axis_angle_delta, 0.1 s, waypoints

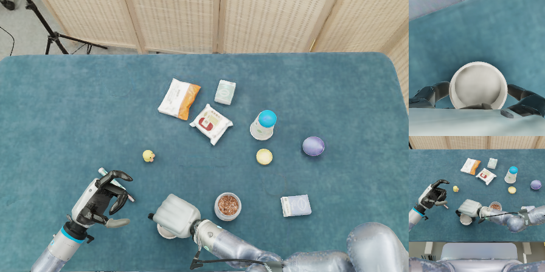R 286 71 31, -24 13 -96, 34 94 5, 67, tips -14 92 119, -32 148 130, -32 79 85, -47 75 75, -63 69 70. L 322 145 223, -13 -89 43, 97 -3 23, 78, tips 4 81 127, 21 147 138, 27 74 102, 42 71 88, 56 65 74. Camera 219 -23 846, 37 1 -93, 1 -100 0

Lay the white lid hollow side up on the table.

right position: -0.2 0.0 -0.7; rotation: -0.90 0.02 0.43 2.4; gripper: 2.2; thumb: 0.0 0.0 0.0; index: 0.0 0.0 0.0
left position: 0.0 -0.1 0.0; rotation: 0.48 -0.81 -0.33 0.7; gripper: 8.4; thumb: 0.0 0.0 0.0; index: 0.0 0.0 0.0
